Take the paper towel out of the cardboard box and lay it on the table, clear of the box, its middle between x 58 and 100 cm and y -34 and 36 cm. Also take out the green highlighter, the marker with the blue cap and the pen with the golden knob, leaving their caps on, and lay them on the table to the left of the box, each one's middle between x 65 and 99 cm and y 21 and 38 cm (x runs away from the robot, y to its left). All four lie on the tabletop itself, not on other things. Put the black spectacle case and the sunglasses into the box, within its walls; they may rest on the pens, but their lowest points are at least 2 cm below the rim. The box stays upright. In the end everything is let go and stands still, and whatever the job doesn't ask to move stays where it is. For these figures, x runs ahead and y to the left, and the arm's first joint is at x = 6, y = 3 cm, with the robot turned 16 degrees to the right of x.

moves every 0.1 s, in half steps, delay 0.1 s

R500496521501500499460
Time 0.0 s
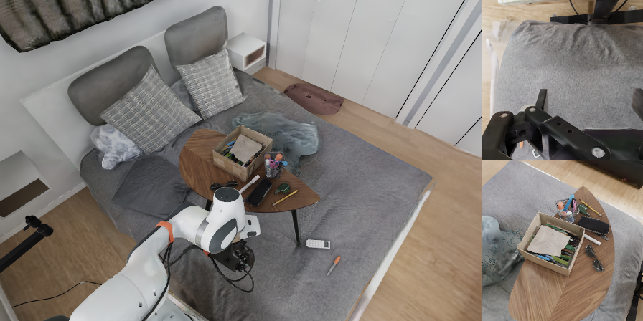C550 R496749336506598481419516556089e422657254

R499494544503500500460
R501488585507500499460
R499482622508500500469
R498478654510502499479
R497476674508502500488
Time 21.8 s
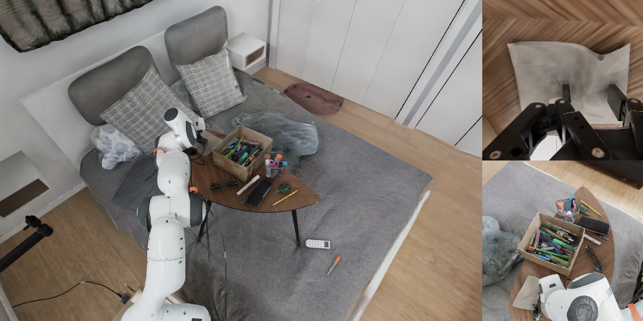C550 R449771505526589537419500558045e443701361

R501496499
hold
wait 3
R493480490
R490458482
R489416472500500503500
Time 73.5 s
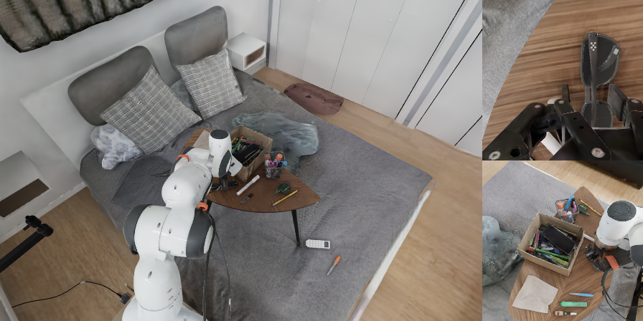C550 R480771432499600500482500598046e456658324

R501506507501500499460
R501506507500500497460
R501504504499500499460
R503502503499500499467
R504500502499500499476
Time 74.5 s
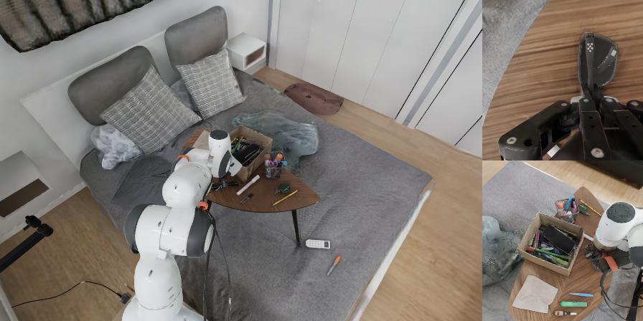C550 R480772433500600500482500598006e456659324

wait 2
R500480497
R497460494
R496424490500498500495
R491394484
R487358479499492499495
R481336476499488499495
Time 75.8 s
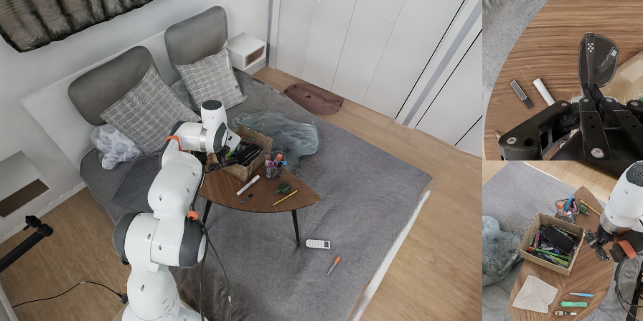C550 R481735439506600505467497594006e453656318

R560498651507430483495
R562508662507430483495
R566506669509428484495
R558510660512436487495
R550516649512444489495
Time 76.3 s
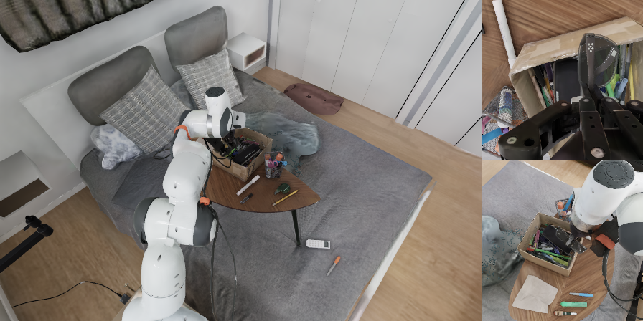C550 R491734463515598513432500573006e458666335

R530526615510460493495
R516532587507472496495
R508520557506482500495
R505504536506488500495
R503490521504490502495
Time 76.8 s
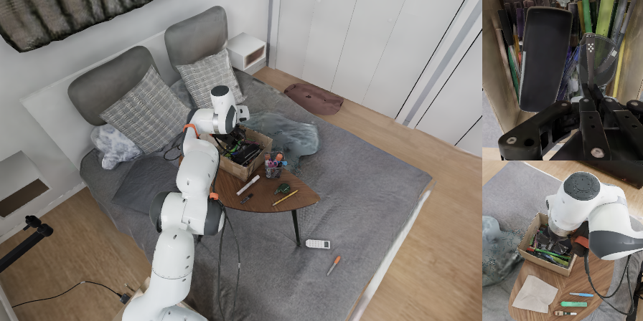C550 R495741479516597519420501560006e461680348

R504484513504490502495
R502484509503492500495
R501488504501492501495
R501492501501494501495
R503496500
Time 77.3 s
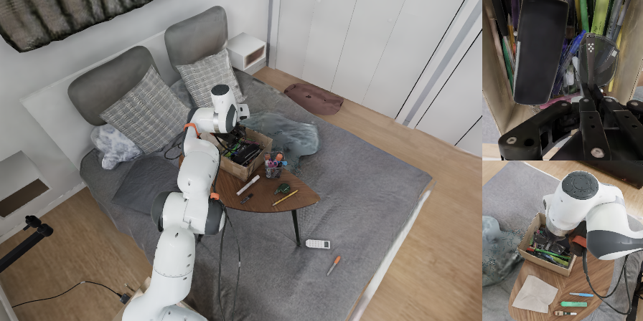C550 R495740482516597521419501558006e461682349

hold
hold
hold
hold
hold
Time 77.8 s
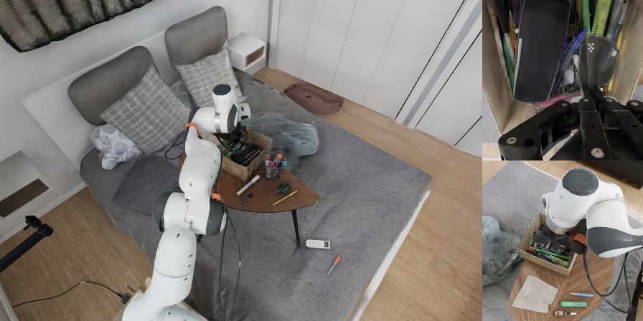C550 R495739482515597521418500557006e462682349

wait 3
R499524499497500503495
R499546499491500505495
R499570499488500508495
R499580501487500509495
R498574504491498508495
R497560505494498508495
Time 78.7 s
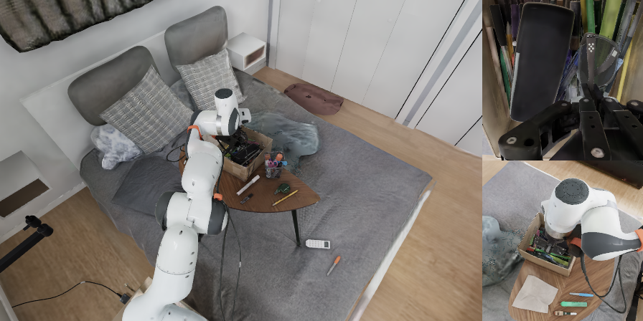C550 R496749481513598515418502557006e463686351

R494542505498498507495
R494528505501500507495
R494514505
R494508505
R494508505504500504525
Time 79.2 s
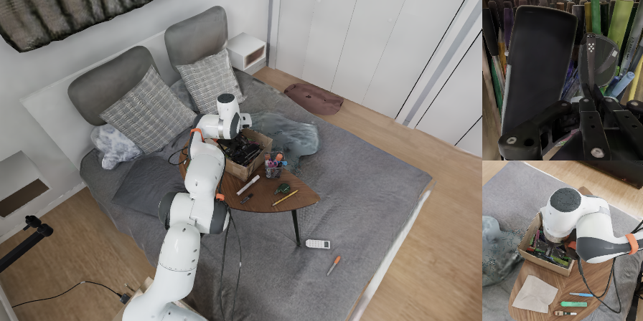C550 R496756481512598513418502557006e464690354

R494508505504500504525
R496508504503500503524
R497508500501498501521
R497502497500498500512
R499498496
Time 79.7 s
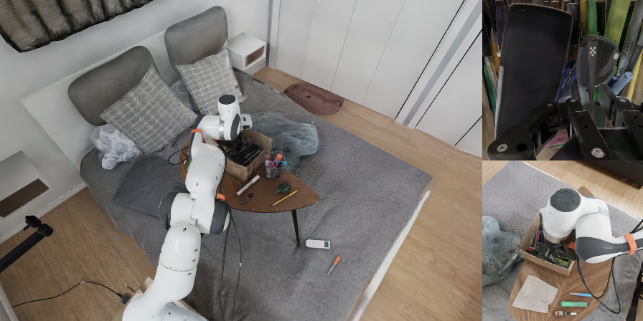C550 R495757482510598514418500557029e464691354

R499496496
R499494496
R499496496
R499496496
R499496496
R499496496
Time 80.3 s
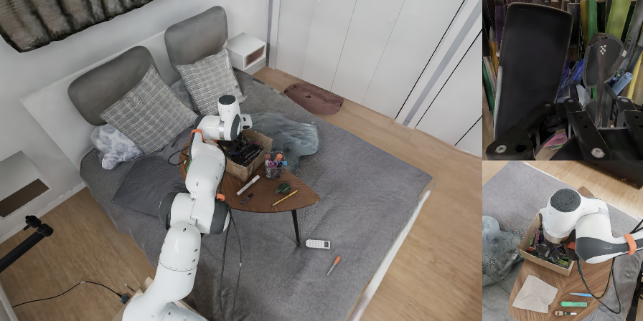C550 R495758482510598514417500556031e464690354

R499498496
hold
hold
hold
hold
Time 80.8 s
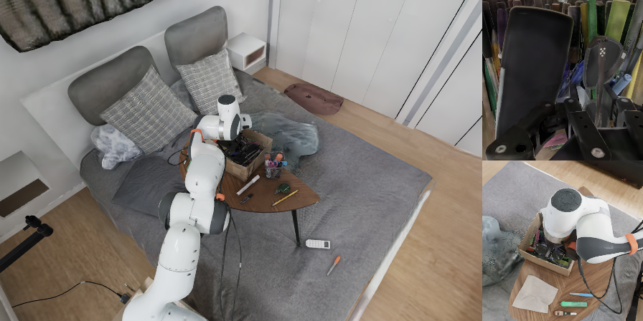C550 R495757481510599514417500556031e464689353

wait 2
R501478499
R499458496
R491426484
R485400471497502503500
R471382443493502504540
R458374423490500507540
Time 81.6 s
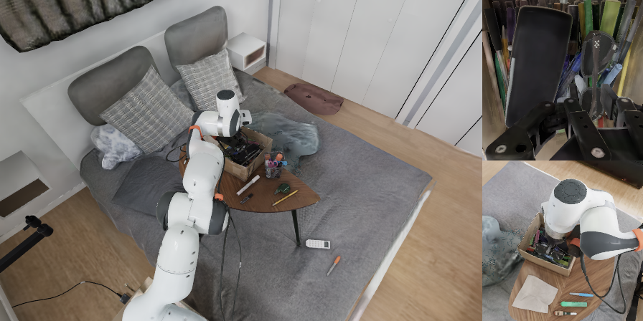C550 R494747480510598515417500557032e463685351

R452382414490500507540
R453396408487500506540
R459422418488500505537
R468442432488500505528
R480472454493500504519
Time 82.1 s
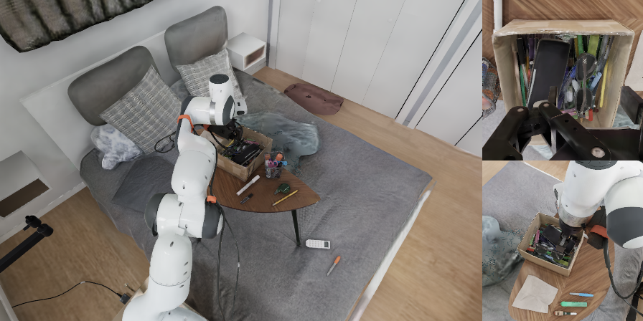C550 R487726467508599511417500556074e460674342

R489492472493502504510
R494504484496502504500
R496506490
R498504491
R499500493
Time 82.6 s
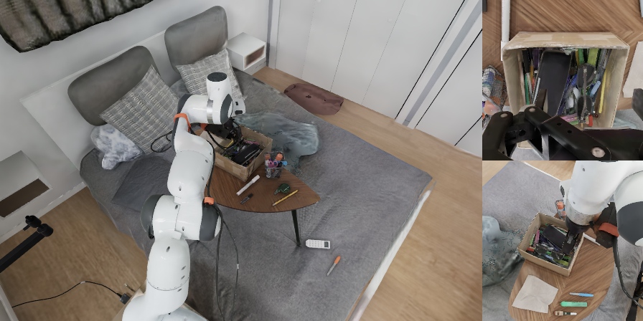C550 R485723463507599509417500556089e459670339

R499498496
R497498497
hold
hold
hold
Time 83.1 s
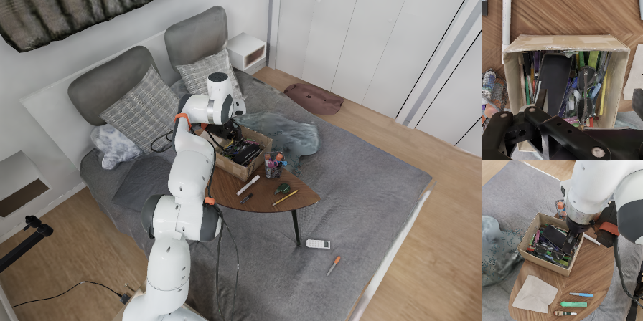C550 R485723463506599509417500556089e460670339

hold
hold
hold
hold
hold
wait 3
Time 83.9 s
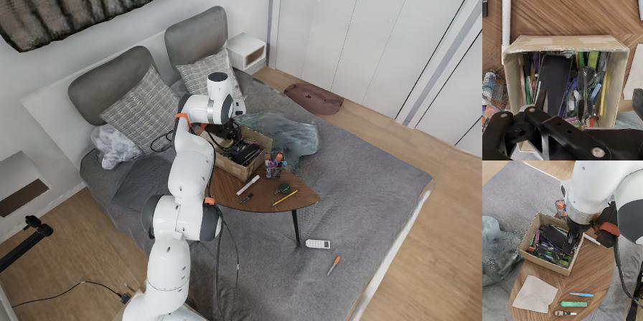C550 R485723463505599509418500557089e460670339

hold
hold
hold
hold
hold
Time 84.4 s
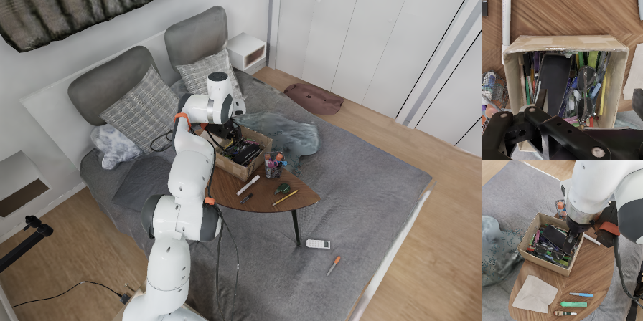C550 R485723463505599509418500557089e460670339

done
